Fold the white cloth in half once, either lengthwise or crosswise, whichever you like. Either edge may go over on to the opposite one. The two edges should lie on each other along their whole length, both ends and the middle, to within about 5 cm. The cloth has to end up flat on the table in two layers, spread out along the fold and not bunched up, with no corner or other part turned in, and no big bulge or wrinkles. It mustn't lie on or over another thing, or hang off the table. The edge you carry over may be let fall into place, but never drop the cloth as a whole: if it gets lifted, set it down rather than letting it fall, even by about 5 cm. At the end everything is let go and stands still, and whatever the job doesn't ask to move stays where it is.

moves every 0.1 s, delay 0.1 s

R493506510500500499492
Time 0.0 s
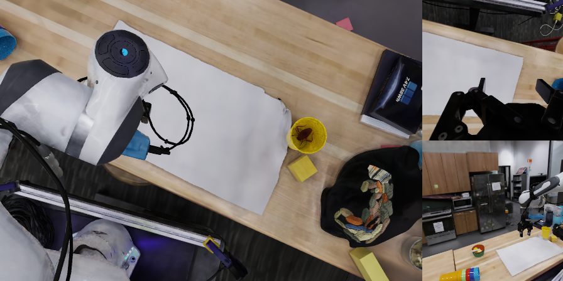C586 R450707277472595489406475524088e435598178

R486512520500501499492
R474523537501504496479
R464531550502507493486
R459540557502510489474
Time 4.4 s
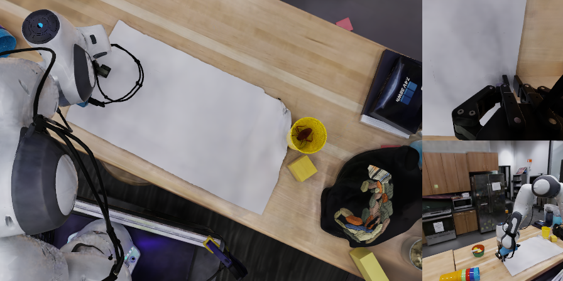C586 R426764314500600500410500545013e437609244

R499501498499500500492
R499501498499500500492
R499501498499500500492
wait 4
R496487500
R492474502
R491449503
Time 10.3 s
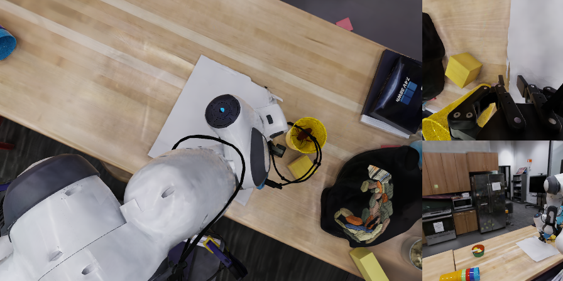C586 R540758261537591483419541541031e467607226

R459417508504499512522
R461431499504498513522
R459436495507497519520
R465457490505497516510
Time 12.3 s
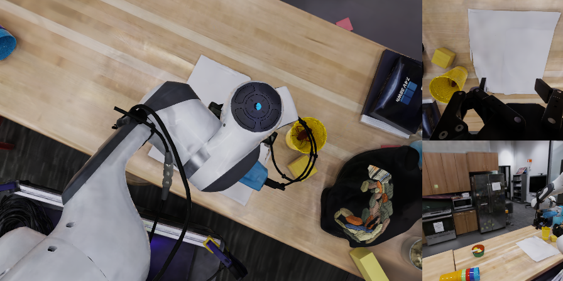C586 R517716270500600500410500544086e441595197

R502502501
R502501501
R502501501
R502501501
R502501501
R502501501
R502501501
R502501501
R502501501
R502501501
R502501501
R502501501
R502500501
R503500501
R503499501
R502500501
hold
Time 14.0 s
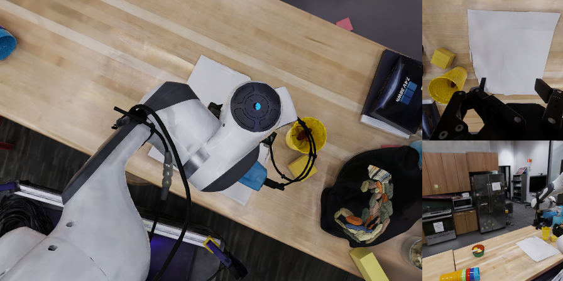C586 R517717270500600500410500544086e441595197

hold
hold
hold
hold
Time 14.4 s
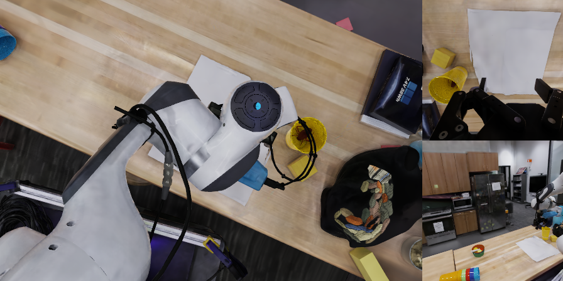C586 R517717270500600500410500544086e441595197

done
